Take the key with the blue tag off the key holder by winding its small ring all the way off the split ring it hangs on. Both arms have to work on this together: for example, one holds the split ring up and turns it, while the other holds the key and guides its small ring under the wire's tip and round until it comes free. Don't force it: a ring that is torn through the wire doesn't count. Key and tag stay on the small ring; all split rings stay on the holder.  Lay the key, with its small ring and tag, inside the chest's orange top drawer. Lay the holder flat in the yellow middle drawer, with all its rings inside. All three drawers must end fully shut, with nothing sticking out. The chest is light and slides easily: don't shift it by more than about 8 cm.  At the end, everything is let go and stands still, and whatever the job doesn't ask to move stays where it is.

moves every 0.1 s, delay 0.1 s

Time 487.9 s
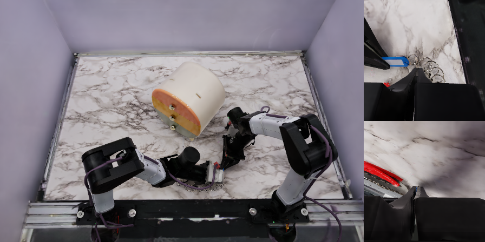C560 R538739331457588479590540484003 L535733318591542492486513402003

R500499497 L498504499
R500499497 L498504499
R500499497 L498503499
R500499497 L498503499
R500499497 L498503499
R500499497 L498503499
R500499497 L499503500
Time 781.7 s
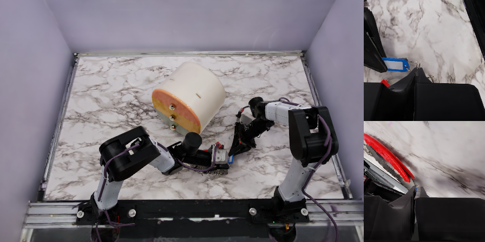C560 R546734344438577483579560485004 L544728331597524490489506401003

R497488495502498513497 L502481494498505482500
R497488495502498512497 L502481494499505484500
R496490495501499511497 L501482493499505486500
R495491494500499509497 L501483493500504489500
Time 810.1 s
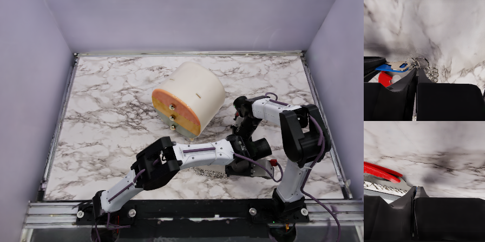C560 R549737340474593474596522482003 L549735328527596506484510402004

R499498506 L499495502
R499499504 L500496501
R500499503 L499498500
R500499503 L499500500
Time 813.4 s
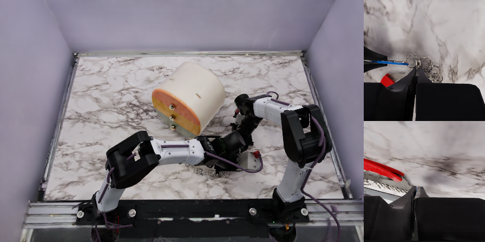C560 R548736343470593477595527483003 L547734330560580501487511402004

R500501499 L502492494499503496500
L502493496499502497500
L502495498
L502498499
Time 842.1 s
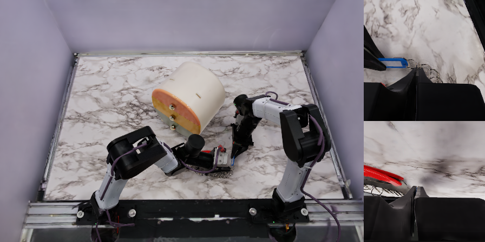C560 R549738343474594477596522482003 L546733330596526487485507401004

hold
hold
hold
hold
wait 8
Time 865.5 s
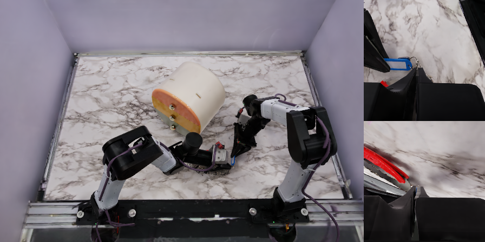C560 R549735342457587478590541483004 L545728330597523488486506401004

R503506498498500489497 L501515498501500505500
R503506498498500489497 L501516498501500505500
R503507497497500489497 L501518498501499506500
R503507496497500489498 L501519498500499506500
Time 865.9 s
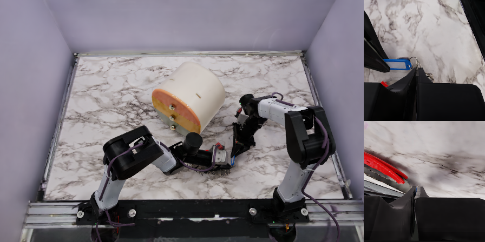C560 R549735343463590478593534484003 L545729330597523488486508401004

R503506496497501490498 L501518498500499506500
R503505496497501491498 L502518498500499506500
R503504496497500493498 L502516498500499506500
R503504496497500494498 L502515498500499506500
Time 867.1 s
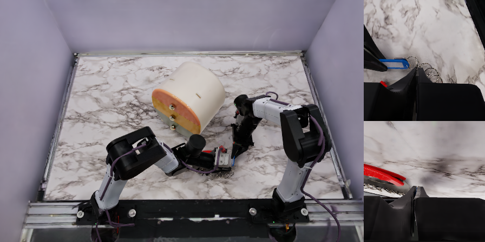C560 R549737343474594477596522483003 L547732330595527488485508401004

R500499497 L497505501
R500499497 L497504501
R500499497 L497504501
R500499497 L497504501
R500499497 L497504501
R500499497 L498504500
R500499497 L498503500
R500499497 L498503500
R500499497 L498503501
R500499498 L498503500
R500499498 L498503500
R500499498 L498503500
L498503500
L498503500
L498503500
L498502500
L498502500
L498502500
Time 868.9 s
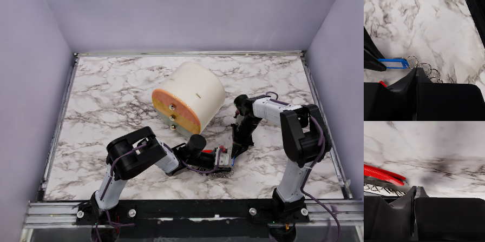C560 R549737343474594477596523482003 L546733329595528488485508401004

L498502500
L498502501
L499501500
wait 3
L499501500499499500514
L499501500500499500507
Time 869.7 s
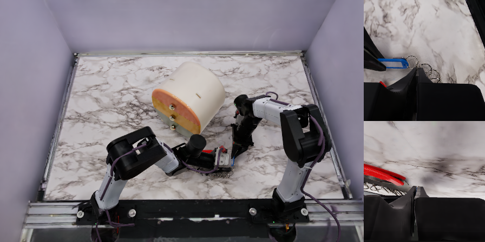C560 R549737342473593477596523482003 L546733329595529488485507401005

hold
hold
L501499503
L501499503
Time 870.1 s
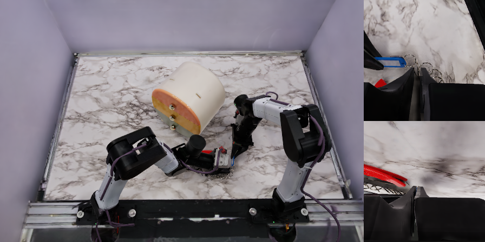C560 R549737343473593477596523482003 L546733329595529487485507401012

L501499503
L501499502
L501499503
L501499502
L501499502
L501499502
L501499502
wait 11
L501499500500500505500
L501499500501500509500
L501499500503499516500
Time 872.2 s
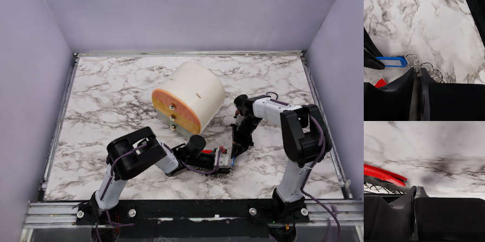C560 R549737342473593477596523482003 L546734329595529488485507401012

L500499500504499522500
L500499500505499525500
L498499501506499526500
R497500501 L497498501506499526500
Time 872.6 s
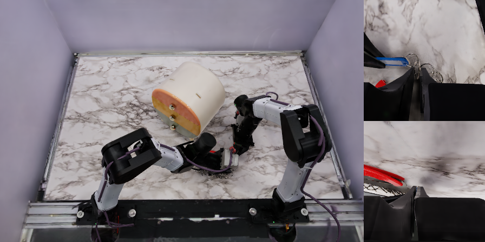C560 R550738342475594476596522483003 L548735329588546491487506401012

R496499501 L496497500507499526500
R496499501 L495496500507500526500
R495499501 L494496500507500526500
R496499501 L495496500506500526500
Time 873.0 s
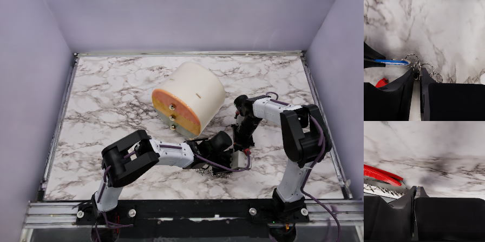C560 R550738342475594476596521484003 L549735329576564495488507401012

R497499501 L497497501506500525500
R497499501 L497496501506500525500
R497499501 L497496500506501524500
R497499501 L498495500506501524500
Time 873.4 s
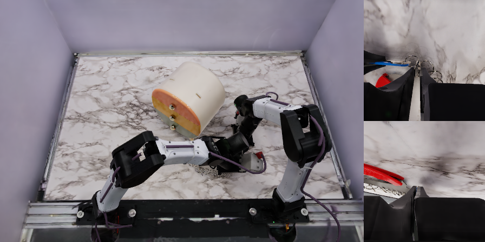C560 R550738342475594476596522483003 L549736329555584501488509401012

R497499501 L498495500506501523500
R497499501 L499494499505500523500
R498499501 L499494499505500522500
R498499500 L499493498504500518500
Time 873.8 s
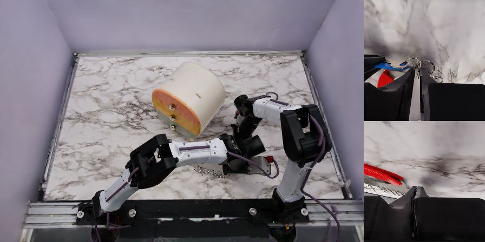C560 R550738342475594477596522483003 L549737330532595507486512402012

R498499499 L500493498502500513500
R498499499 L501492497501500507500
L502492497
L504492497
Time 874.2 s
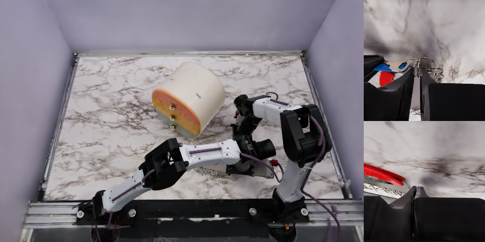C560 R549737342473594477596523482003 L548738330516598510484513402012

L507491497499501497500
R503501500 L509491498499501496500
R503501500 L509491498499501496500
R504501500 L509491498499501496500
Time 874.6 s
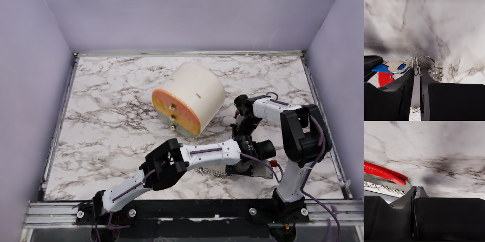C560 R549737342472593476595524481003 L547738330514598510484513402012

R503501500 L508493498499501496500
R503501500 L507495498499501497500
R503501500 L505497498
R503501500 L505497499
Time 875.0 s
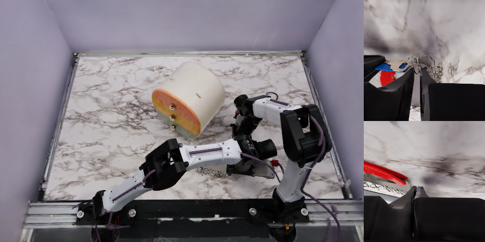C560 R549737342472593476595524481003 L548736330516598510484513402012

R503501500 L502499500
R503501500
R503501500
R503501500
R503501500
R503501500 L498500501
R502500500 L498499501
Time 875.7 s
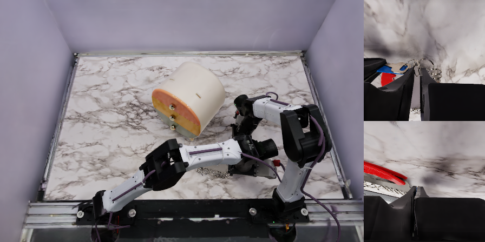C560 R549737342472593476595524482003 L550736329518598509484512402012

L498499501
L498500501
L498500501
L498500501
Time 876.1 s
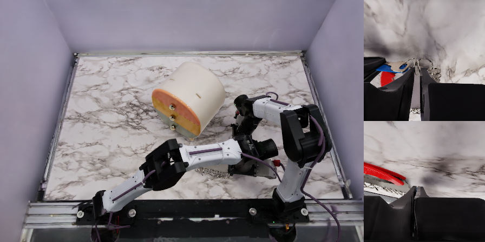C560 R549737342473593476596523482003 L550736329518598509484512402012

L498500501
L498500501
L498500501
L498500501
L498501501
L498501500
L498501500
L498501500
L498501501
L498501500
L498501500
L498501500
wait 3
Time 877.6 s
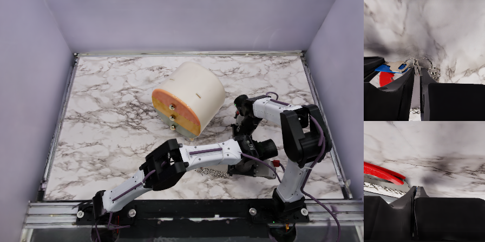C560 R549737342473593476596523482003 L549736329517598509484512402012

L500500500500500500495
L500499500500500500495
L501499500500500499495
L501499499500500499495
L501499500500500499495
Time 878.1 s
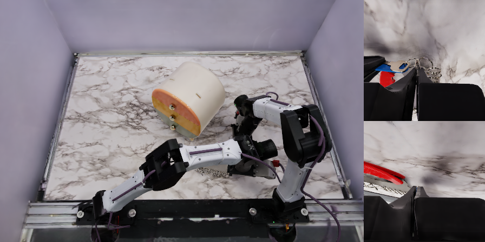C560 R549737342474593476596523482003 L549736329517598510484512402005

hold
L501499500500500499508
hold
hold
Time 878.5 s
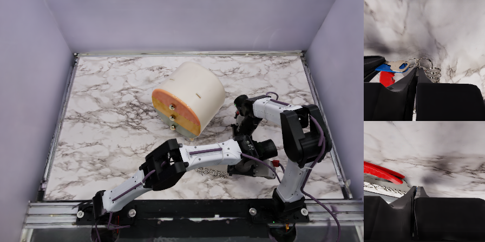C560 R549737342474593476596523482003 L549736329517598510484513402004

hold
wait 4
L501498500499500498500
L501497500499500496500
R499499502 L501496499499501493500
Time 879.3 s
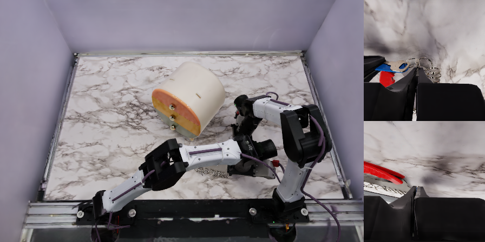C560 R549737342474593476596523482003 L549736329518598510484513402004

R499499502 L501494498498501491500
R500498502 L502493498497502490500
R500498502 L503492498496502490500
R501498502 L503492498496502491500
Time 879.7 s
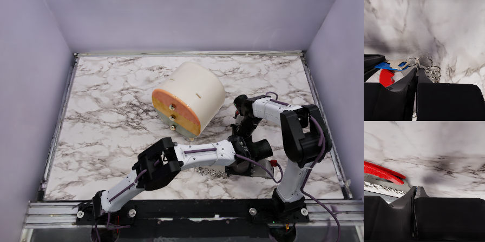C560 R549737342473593476596523483003 L548735329525596510484514402004

R501498502 L504493498497501493500
R501499501 L504494498497501495500
R501499501 L504495498498501496500
L504495497498501497500
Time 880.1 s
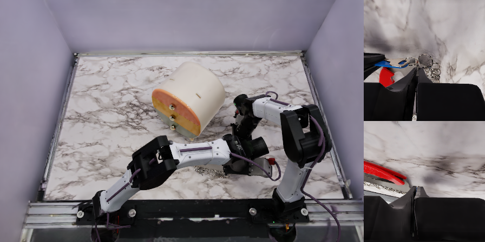C560 R549737342473593477596523483003 L548735329530595509485514402004

L504495497498501497500
L504495497498501498500
L504495497498501498500
L504496497
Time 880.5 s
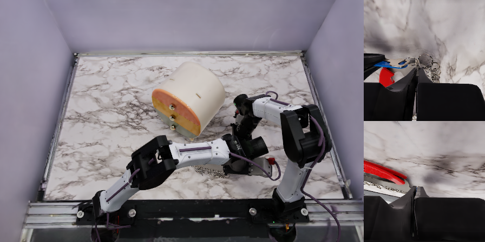C560 R549737342473593476596523483003 L548735329531595508485513402004

L504496498
L503496498
L503497499
L503497500
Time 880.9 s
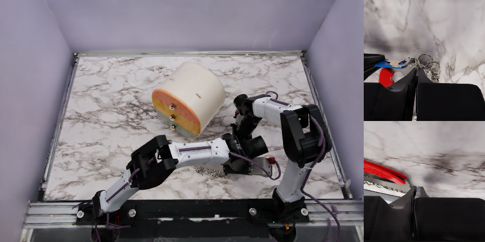C560 R549736342474593476596523483003 L548734329531595507485512402004

L502497501
L502497501
L502497501
L502497501
L502498501
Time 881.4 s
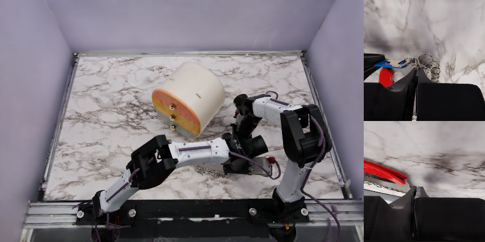C560 R549736342474593476596523483003 L548734329531595507485512402004

L502498501
L502499501
L502499501
L502499501
L502499501
L502499501
L502499501
L502499501
L502499501
L502498501500501494500
R500500500500500501498 L502498501499501490500
L501498501498502484500
R500500500500500502498 L502497499497503480500
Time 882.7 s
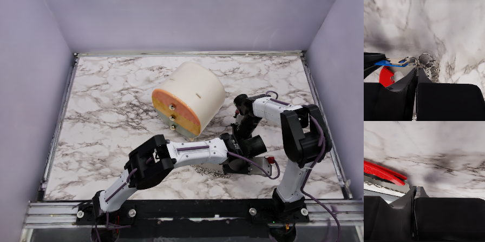C560 R549736342474593476596523483003 L548733329535593506484512402004

L503498498496503478500
L504500498496503477500
R501501500500499502498 L506501497496504477500
R501501500500500503498 L506502496496504477500
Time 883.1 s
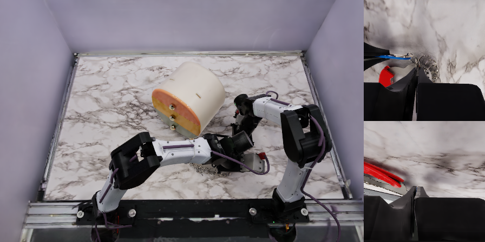C560 R549736342473593476596524483003 L546731330553585504486513402004

L507502496496504480500
L506502495496504484500
L506502494497503489500
R499502498 L504502495498503493500
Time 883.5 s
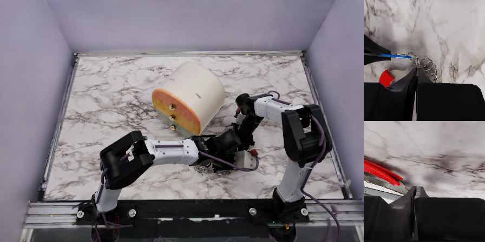C560 R549736343471593476595526483003 L546731331566575501487513402004

R499501497 L504502494498502495500
R499501498 L503502494498502496500
L503502495498502496500
L503501496498501497500
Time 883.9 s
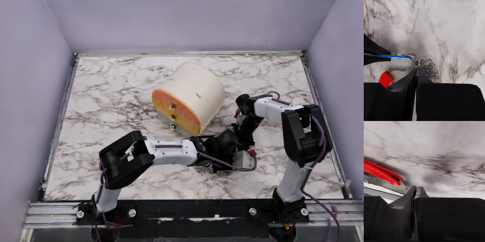C560 R550736342471593476595526484003 L547731330568573500486513402004

L503500497
L502500497
L502500497
L501500497
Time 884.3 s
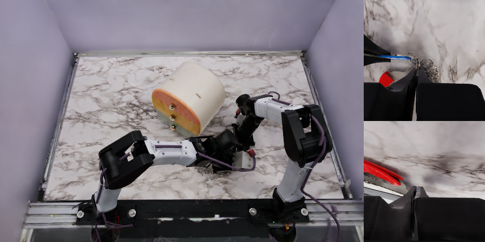C560 R550736342471592476595526483003 L547732330569572499485513402004

L501500497
L501501498
L501501498
L500501498
hold
